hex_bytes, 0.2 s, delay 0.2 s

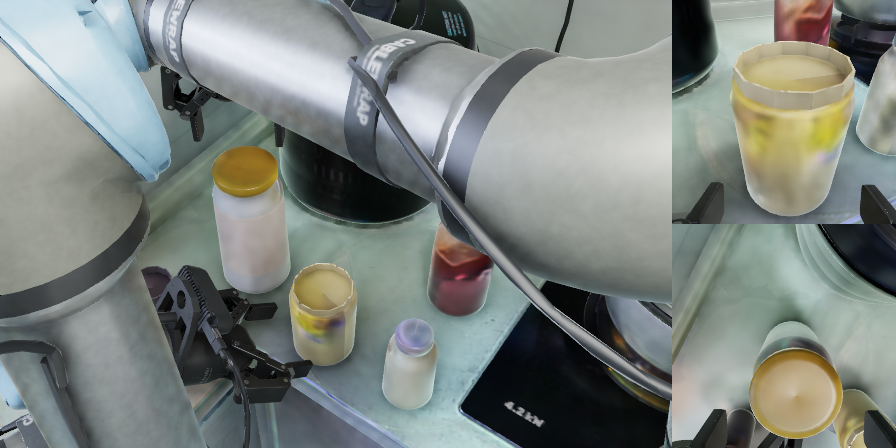R -108 570 647, 0 100 0, 99 0 -10, 87. L -52 758 508, 77 47 42, 48 0 -88, 88. Camera 799, 0 74 67, 100 0 0

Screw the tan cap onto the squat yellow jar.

8018068C88028027F400080080080080080080000A
